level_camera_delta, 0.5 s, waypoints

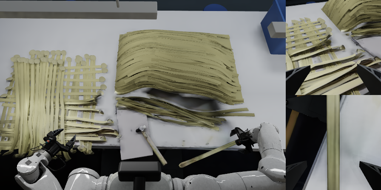R 583 1172 185, -17 98 -5, -35 -1 94, 89. L -421 1009 209, 33 57 76, 91 1 -41, 90. Camera 1200, -1 92 40, 100 1 0

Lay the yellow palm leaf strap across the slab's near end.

R501500499500499499496
